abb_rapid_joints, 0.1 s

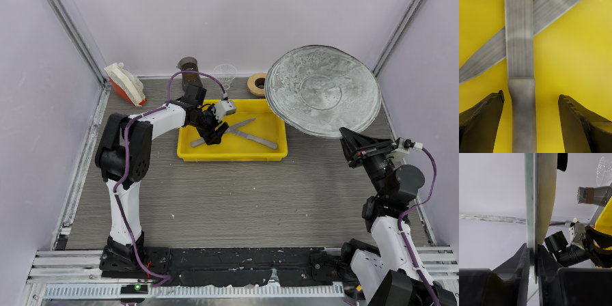R joints -19 51 14 44 -36 95, 302 -269 252, 95 31 9, 9 4 -100, 7. L joints -19 121 83 -22 26 35, 438 97 25, 29 -56 -78, -88 -48 2, 48. Camera -115 2 853, 50 5 -87, 5 -100 -3
T_ROB_R: MoveAbsJ [-18.6,50.9,14.2,43.6,-36.4,94.9], vmax, fine, tool0;
T_ROB_R: g_MoveTo 7.5;
T_ROB_L: MoveAbsJ [-18.8,120.8,83.2,-22.1,25.6,35.1], vmax, fine, tool0;
T_ROB_L: g_MoveTo 48.1;

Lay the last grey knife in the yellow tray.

T_ROB_R: g_MoveTo 0.0;
T_ROB_L: MoveAbsJ [-18.5,117.4,88.1,-33.4,25.6,35.5], vmax, fine, tool0;
T_ROB_L: g_MoveTo 47.8;
